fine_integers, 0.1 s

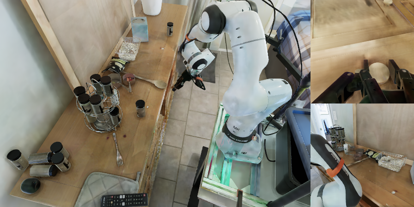R 395 -360 100, 51 29 -81, -15 96 25, 36. Camera 169 579 1074, 24 -60 -77, -93 -37 0
39515,-35973,10042,-951,25522,3836,3565

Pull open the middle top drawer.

33674,-36861,10119,-1248,26758,3551,47
